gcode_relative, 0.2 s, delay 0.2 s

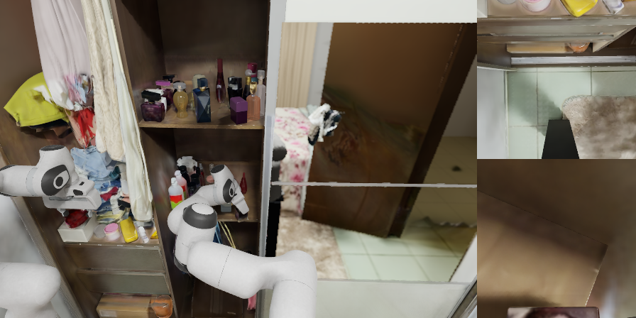R 649 -228 87, 18 -38 -91, -90 -43 1, 40. L 325 391 301, -2 0 -100, -1 -100 0, 78. Camera -440 -254 1005, 86 3 -51, 4 -100 0

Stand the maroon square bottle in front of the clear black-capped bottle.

T1 G91 G1 X-0.5 Y-0.2 Z0.1 A0.0 B0.0 C0.0 S0.0
